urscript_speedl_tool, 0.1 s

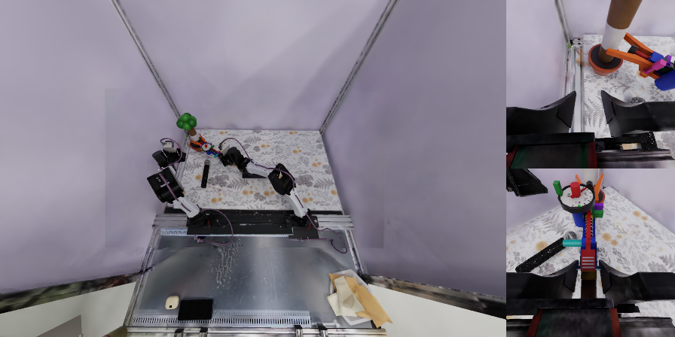R -208 850 576, -74 35 58, 61 1 79, 46. L -508 851 611, 5 31 95, 100 -7 -2, 53. Camera 972, 0 87 50, 100 0 0

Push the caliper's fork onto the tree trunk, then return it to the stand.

speedl(in_tool([0.016, -0.003, 0.058, 0.00, 0.00, 0.00]), a=5) # right
rq_move(255) # right
speedl(in_tool([0.000, 0.000, 0.000, 0.00, 0.00, 0.00]), a=5) # left
rq_move(101) # left
